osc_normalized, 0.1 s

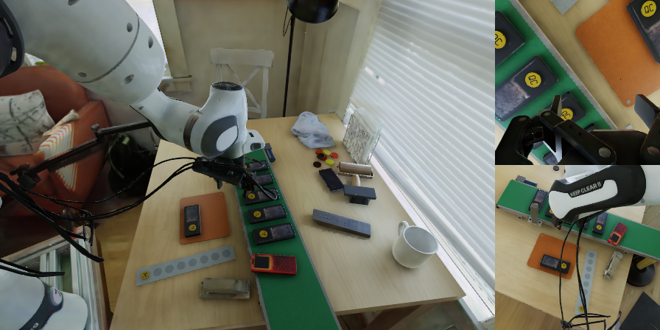R 516 92 108, -3 -1 -100, -56 83 1, 89. Camera 303 -359 679, 38 63 -68, 85 -53 -2

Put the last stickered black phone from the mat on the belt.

[-0.068, 0.023, -0.020, 0.002, 0.000, 0.069, -1.00]
